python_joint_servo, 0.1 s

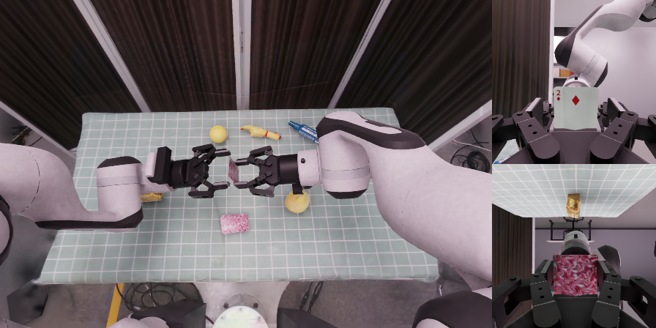R joints -17 14 25 -136 82 109 -12, 448 36 213, -8 96 -25, -100 -8 0, 51. L joints 45 29 -33 -138 -82 85 115, 445 70 251, 9 -95 30, -100 -9 1, 78. Camera 189 -4 894, 39 4 -92, 9 -100 0
right.servo_j([-0.290, 0.247, 0.433, -2.366, 1.422, 1.904, -0.208])
right.gripper.move(0.051)
left.servo_j([0.782, 0.503, -0.576, -2.411, -1.423, 1.481, 2.004])
left.gripper.move(0.078)

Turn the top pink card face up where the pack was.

right.gripper.move(0.035)
left.servo_j([0.776, 0.473, -0.579, -2.422, -1.426, 1.509, 2.002])
